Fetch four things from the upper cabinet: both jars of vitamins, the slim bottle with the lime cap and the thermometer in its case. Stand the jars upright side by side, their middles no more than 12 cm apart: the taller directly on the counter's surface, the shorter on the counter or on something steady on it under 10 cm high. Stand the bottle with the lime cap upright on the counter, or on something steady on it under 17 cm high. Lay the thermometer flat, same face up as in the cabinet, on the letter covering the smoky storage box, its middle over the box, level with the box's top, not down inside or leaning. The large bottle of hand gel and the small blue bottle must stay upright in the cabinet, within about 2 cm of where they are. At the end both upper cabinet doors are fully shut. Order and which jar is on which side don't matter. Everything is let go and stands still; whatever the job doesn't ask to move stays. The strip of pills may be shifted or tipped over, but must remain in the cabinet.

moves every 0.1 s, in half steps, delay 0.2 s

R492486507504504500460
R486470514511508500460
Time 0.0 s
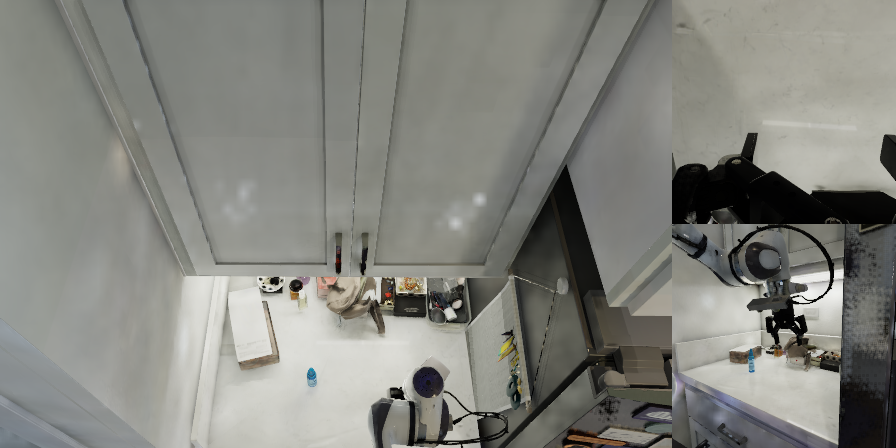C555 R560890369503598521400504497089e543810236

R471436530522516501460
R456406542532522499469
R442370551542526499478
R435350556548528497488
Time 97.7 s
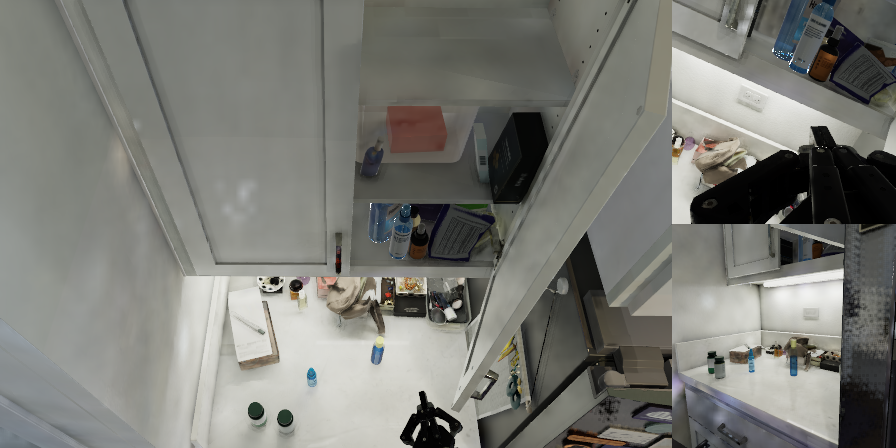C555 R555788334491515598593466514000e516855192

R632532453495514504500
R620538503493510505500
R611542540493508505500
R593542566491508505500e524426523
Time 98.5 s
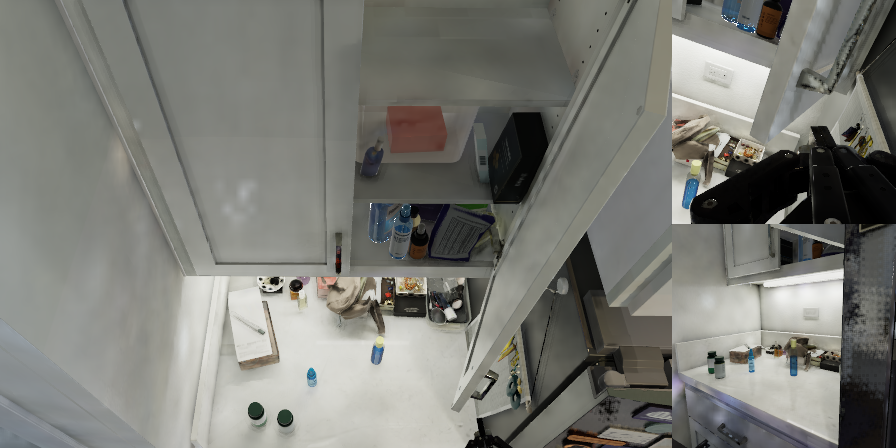C555 R582798329496516599595471508000e517855192

R489498534
R466496534
R451496535
R427498544
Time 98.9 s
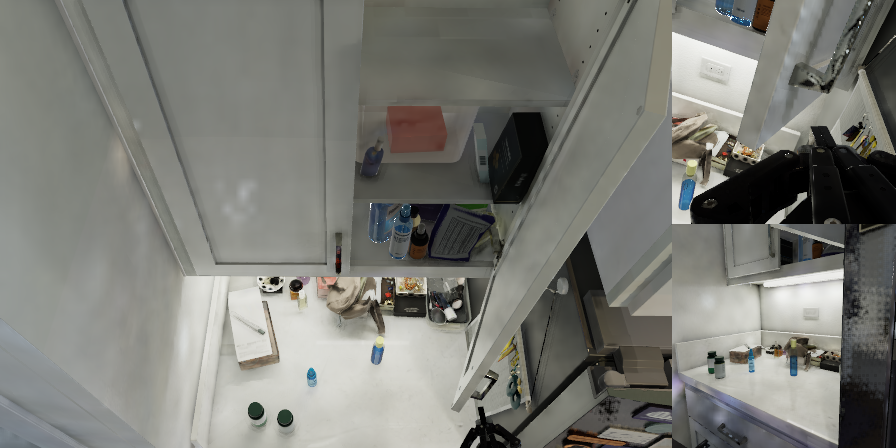C555 R582799335496518598595471509000e519850194

R408500551501504504500
R391502562
R383502571
R387502580501502504500
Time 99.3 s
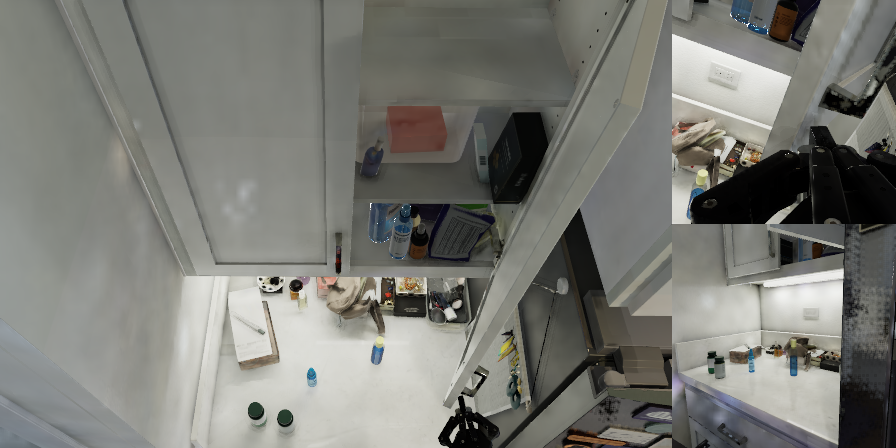C555 R569799342496518598595470510000e516850195

R391502587
R400500599502502506500
R406498609500502506500
R415498623500502506500
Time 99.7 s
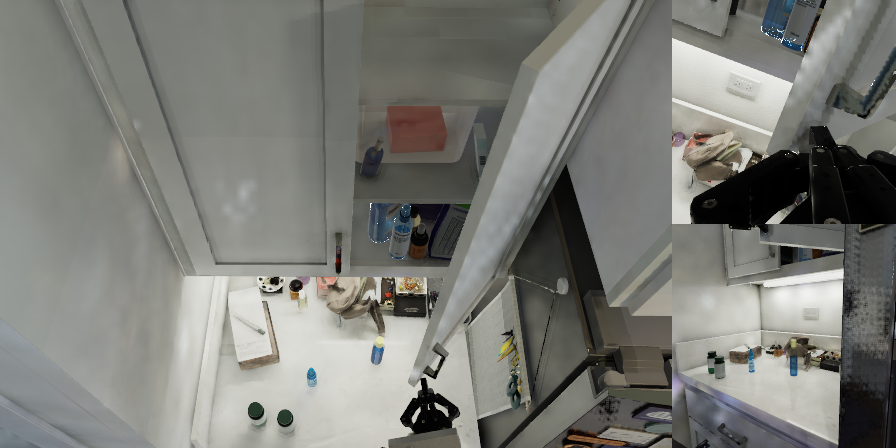C555 R552799351495518598595469510000e515849196

R419496632500500506500
R427490642500500506500
R429486650501500508500e518374606
R437484658501500508500e518372623
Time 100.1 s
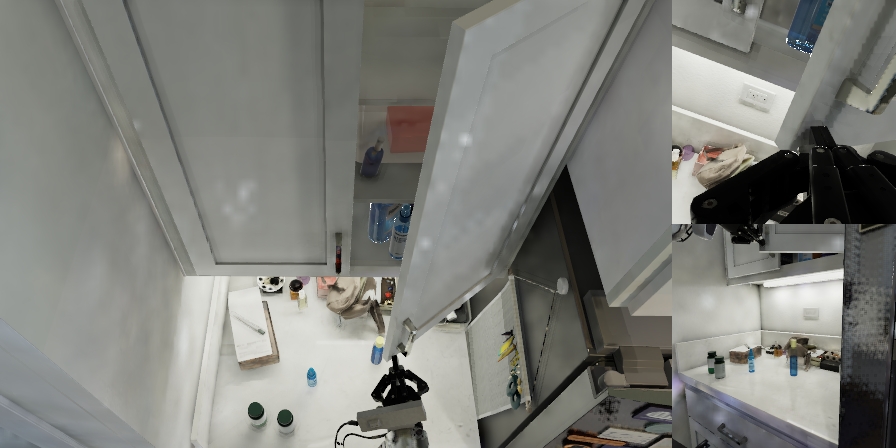C555 R538801365495517598594469511000e517840202

R441484664500500506500
R452484669
R460484675501498504500
R472484668
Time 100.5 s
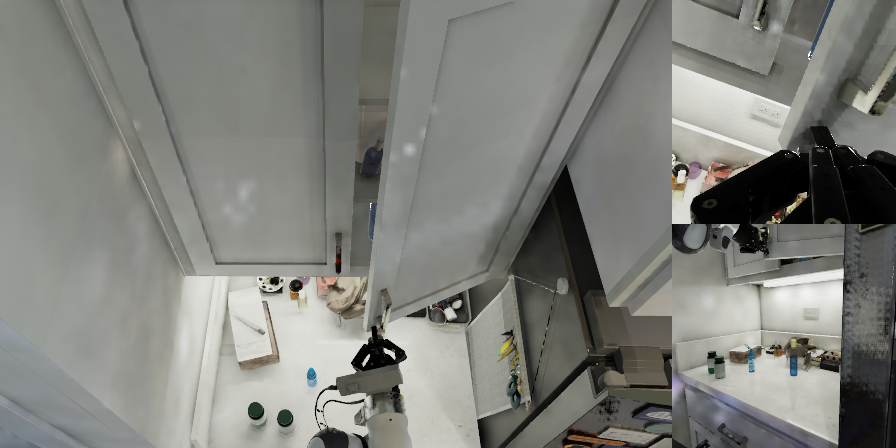C555 R526801386493518598595470512000e519824217

R479484661
R485484638
R488482617503498503500
R496480581
